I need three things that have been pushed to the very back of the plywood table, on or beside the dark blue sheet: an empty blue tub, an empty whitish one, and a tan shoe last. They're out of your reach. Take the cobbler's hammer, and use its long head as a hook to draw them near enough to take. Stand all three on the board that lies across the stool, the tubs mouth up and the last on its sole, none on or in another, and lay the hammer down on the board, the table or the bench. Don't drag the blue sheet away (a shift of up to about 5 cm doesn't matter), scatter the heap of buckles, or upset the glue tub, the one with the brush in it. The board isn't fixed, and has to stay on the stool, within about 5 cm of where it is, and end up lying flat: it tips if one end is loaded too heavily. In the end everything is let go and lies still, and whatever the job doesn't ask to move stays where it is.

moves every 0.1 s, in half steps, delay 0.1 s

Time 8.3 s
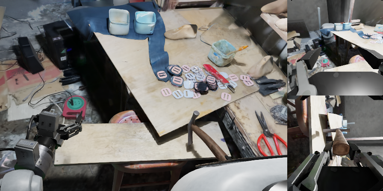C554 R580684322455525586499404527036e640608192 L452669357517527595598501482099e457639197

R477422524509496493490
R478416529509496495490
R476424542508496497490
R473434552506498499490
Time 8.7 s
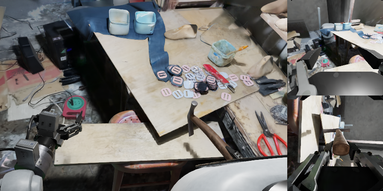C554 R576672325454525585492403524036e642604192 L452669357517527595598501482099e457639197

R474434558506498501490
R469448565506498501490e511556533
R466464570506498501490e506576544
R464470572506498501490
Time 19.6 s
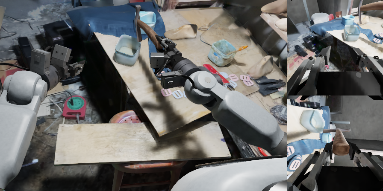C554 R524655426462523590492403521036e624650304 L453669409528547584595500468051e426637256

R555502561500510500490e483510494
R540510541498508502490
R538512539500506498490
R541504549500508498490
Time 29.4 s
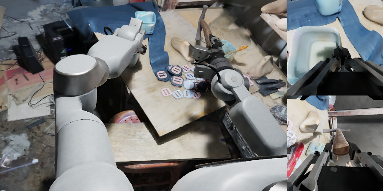C554 R578659438504523597501403523036e619658288 L511701456520577561595500469003e469611330

R502496502e470510488 L499430482e443460494
L509432480
R502496500 L512452482
L512458484
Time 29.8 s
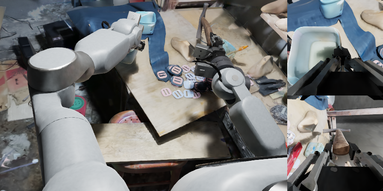C554 R578658438504523597501403523036e616659287 L509691451519577561595501470003e459605329

R498496500 L506456489
L505460493e478468499
Re483504496 L507464495e484464502
Re483504494 L501474496
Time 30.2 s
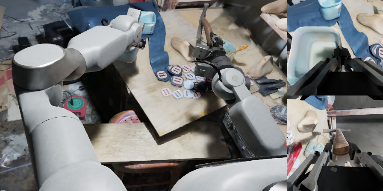C554 R578657438504522597501403522036e616660286 L510685448520577561595499470003e453602327

L499482494
L499482496
L499480496e492472503
L502480498e494466503
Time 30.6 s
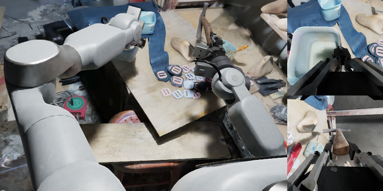C554 R578657438504522597501403522036e615660286 L509682446520577561595499469003e451599327

L500484500
L500490502
L501494504
L501494504
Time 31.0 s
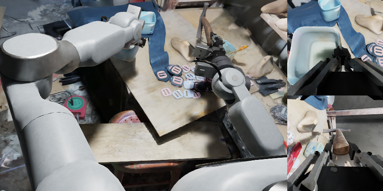C554 R578657438504522597501403522036e615660286 L509681446520577561595499469003e450595327

L501494504
L501494504
L500496502
hold
hold
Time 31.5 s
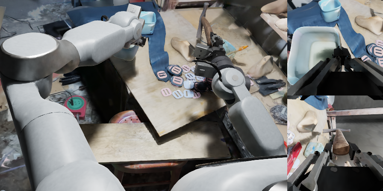C554 R578657438504522597501403522036e614660286 L509680446520577561595500469003e449595326

hold
L488500473498498500498
L476500445498496500498
L476498431498496500498
L497496450
L503494451500500498498
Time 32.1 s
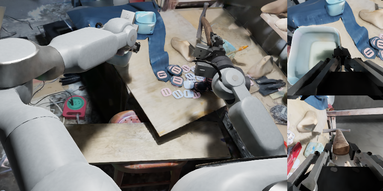C554 R578657438504522597501403522036e614660286 L503681436517578561596501472003e441594321

L487492441500496500498e461480471
L480494432500494500498e455478466
L493498449
L492504447498500498498
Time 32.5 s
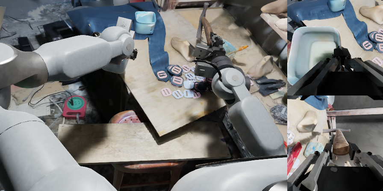C554 R578657438504522597501403522036e614660286 L499680426514577562597501476003e433591315

L483500438498496500498
L476502429498494500498
L494502446
L490504447498498500498
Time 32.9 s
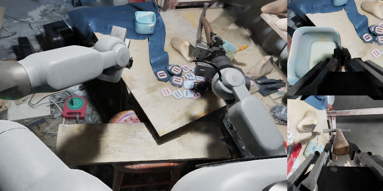C554 R578657438504522597501403522036e614660286 L494679414512578562598501479003e426590308

L481502438498496502498e473490466
L477504427496496501498
L489502449
R480500515500496500490 L489500451498498500498
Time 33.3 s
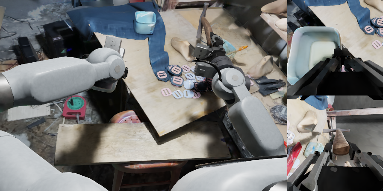C554 R578657438504522597501403522036e614660286 L490680403509579561598502482003e421589301

R458500530500492500490 L481500440498496502498
R447496540500488500490 L476502429498494500498
R462496528500492500490 L488502447
R466496529500492500490 L488504447498498500498
